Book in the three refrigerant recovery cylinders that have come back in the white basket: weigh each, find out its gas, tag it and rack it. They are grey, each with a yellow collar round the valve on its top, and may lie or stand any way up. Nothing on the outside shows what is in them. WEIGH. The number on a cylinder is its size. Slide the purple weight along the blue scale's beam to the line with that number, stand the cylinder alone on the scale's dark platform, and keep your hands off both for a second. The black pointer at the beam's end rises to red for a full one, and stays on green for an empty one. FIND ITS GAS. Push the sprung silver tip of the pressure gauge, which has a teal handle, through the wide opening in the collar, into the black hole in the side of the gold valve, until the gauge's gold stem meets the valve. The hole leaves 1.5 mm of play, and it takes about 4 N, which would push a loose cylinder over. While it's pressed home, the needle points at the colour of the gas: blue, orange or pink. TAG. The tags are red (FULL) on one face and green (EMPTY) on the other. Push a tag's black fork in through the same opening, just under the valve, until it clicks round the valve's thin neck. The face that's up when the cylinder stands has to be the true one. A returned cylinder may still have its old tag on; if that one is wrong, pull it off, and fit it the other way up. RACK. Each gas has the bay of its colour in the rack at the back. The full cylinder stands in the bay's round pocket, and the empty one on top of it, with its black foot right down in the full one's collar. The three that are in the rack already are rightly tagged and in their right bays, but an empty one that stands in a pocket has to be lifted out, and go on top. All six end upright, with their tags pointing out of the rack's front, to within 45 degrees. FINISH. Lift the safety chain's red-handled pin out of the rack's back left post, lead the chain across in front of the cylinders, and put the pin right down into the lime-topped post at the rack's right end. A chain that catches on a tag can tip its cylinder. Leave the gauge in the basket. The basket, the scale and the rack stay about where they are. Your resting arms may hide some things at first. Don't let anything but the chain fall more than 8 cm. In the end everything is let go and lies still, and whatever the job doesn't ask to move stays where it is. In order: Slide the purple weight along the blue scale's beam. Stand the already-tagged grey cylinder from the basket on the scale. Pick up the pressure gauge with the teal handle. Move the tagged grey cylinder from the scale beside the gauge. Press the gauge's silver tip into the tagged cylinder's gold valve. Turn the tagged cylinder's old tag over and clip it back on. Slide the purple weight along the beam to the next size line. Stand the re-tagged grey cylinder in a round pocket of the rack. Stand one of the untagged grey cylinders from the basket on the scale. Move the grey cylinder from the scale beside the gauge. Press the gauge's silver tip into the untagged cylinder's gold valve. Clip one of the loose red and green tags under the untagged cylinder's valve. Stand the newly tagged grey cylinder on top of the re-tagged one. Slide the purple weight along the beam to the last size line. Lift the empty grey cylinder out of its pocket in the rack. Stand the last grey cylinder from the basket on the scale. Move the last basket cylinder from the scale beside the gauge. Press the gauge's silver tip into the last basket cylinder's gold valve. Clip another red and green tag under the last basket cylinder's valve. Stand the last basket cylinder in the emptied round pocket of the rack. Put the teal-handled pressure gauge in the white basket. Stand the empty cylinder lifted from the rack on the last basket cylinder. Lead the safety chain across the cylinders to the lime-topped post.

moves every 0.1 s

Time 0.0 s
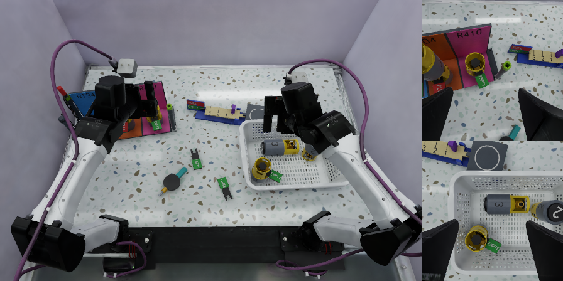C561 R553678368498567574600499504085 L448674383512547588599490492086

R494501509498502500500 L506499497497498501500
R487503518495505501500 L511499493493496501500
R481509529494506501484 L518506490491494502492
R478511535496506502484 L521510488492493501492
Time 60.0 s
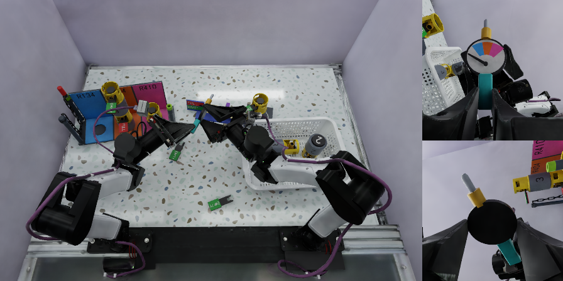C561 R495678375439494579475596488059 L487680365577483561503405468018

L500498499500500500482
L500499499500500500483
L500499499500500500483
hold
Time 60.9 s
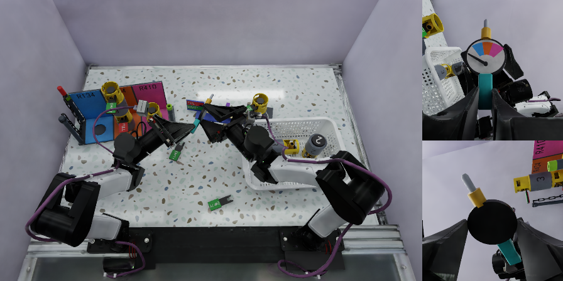C561 R495677375439493579474596488072 L487680365577483561504405468018

R500500500500500500524
R499503501
R499504501
R499504501
R499504501
R504505494
R510505487
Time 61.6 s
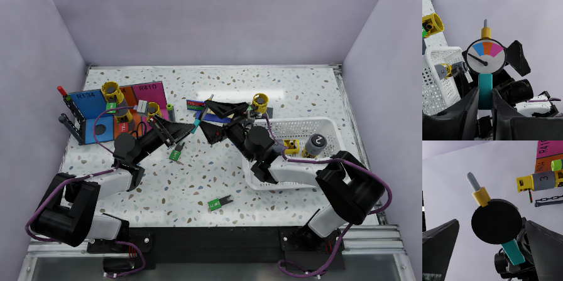C561 R496676375439492579473596489084 L487680365577483561504405469018

R515506480
R519507477
R513506484497503494500 L498497500502500503490
R507507491495505489500 L497494501504499507490
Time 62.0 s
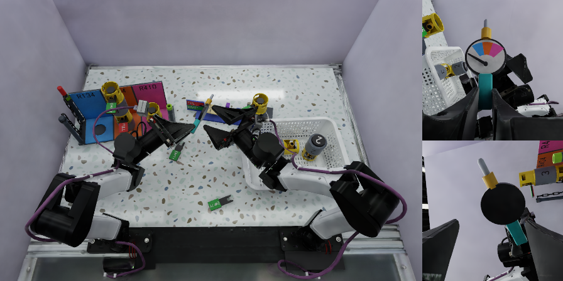C561 R501674369439491579472596489084 L487680365577483561504405468018

R503509498493507484500 L494494501507499513490
R503511503492510480500 L493496501510499519490
R504510508491511478500 L490507500510499523490
R506510509491512476500 L488520500509499527490
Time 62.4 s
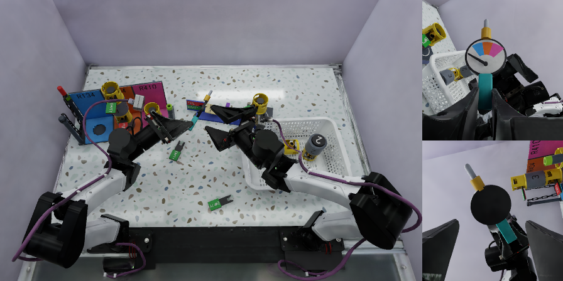C561 R501673368443502582483597485084 L485675364578486561517411457018

R509515510490512473500 L485534499508499528490
R512519510490512471500 L483541498508500529490
R514522511489512469500 L480545496509501529490
R517524511488511468500 L478547495509501529490
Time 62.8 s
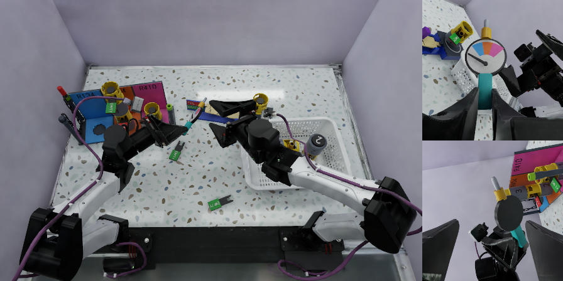C561 R503672371453519586501598479084 L480683364577499563540423450018

R521524512487511467500 L477550493510501529490
R524527514487511466500 L477555491509502529490
R526533516485511465500 L476560489508502529490
R528539515484510463500 L475562488507502528490
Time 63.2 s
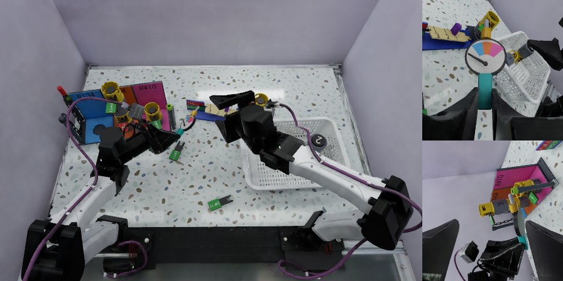C561 R505672375465535587520593470084 L473693364574511566559442443018

R532539516484509463500 L476560488507502528490
R535537516484509463500 L477556488508502528490
R536534515484507464500 L479551489509502528490
R536533515483507464500 L478549491509501527490
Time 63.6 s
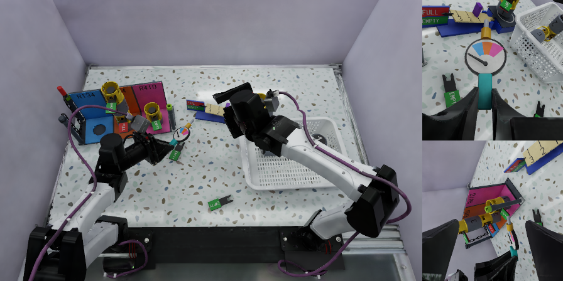C561 R510678380482553583541581457084 L467705361571522567570465438018

R538533513483505464500 L480544492509500527490
R539533513482505464500 L482540493509500527490
R540533511482504464500 L486533494508499526490
R541532511481503464500 L489527494508499525490
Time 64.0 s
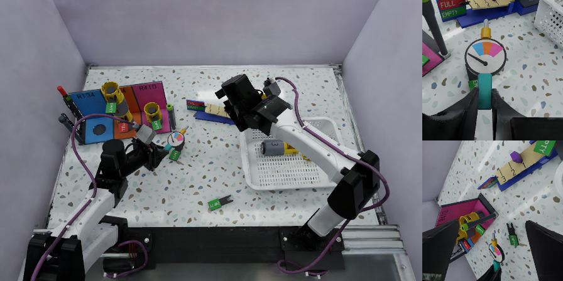C561 R516683386499566575557562446084 L463712361564529571576490436018

R541531510481502464500 L493523494504500519490
R543529509480501464500 L492522495500499513490
R543528508479501465500 L492521495497499507490
R543526507479500465500 L495520494496500504490
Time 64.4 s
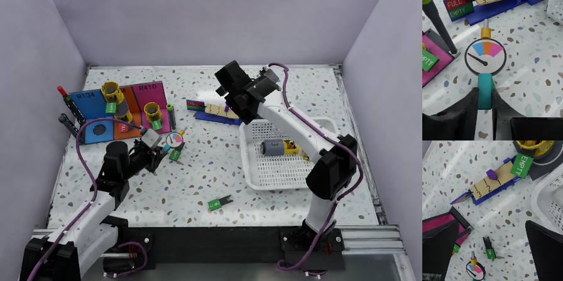C561 R522689393516574565569539439084 L461713361559532574577503437018

R544526505478499465500 L497518494495500503490
R544525504477498465500 L498517494495501502490
R547527506482499471500 L498514495496500502490
R548526507486499478500 L499511496496501501490
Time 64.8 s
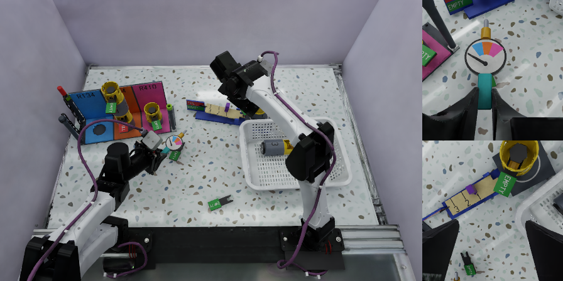C561 R526694398529578555575517436084 L461716360559535573577503436018

R548525505490499483500 L500507497
R542521507493500486500 L500502499
R529515504496499489500 L502499499
R522510505498499492500 L502498500
